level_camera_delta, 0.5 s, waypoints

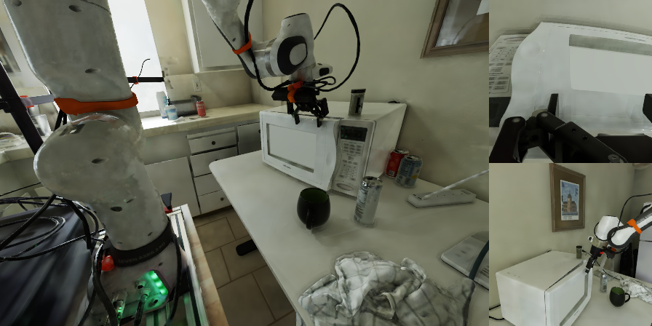R 231 184 703, 23 95 21, -68 0 74, 89. Camera 469, -4 42 91, 100 9 0

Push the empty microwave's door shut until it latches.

R529508521497498502501
